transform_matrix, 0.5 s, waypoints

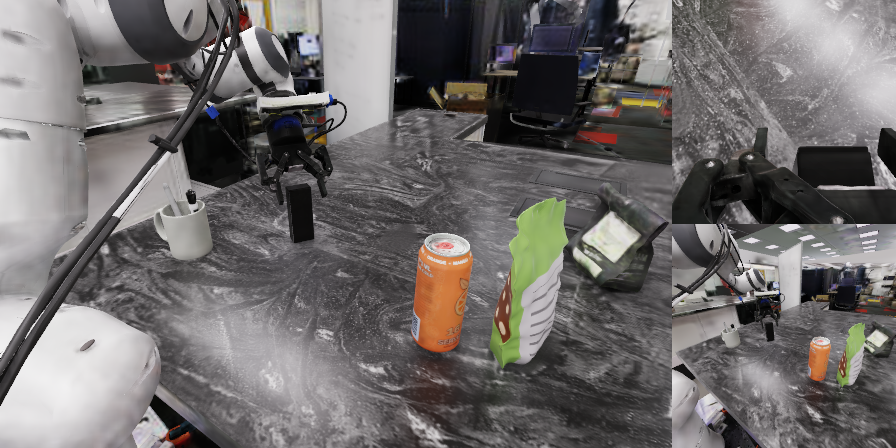R 475 143 104, -33 -64 -70, -89 47 -1, 82. Camera 15 -350 397, 66 59 -47, 65 -76 -3
matrix: -0.328 -0.885 -0.330 0.475 -0.616 0.465 -0.635 0.143 0.716 -0.005 -0.698 0.104; gripper: 0.082

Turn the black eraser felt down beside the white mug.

matrix: -0.318 -0.891 -0.324 0.476 -0.630 0.454 -0.630 0.161 0.708 0.004 -0.706 0.097; gripper: 0.018
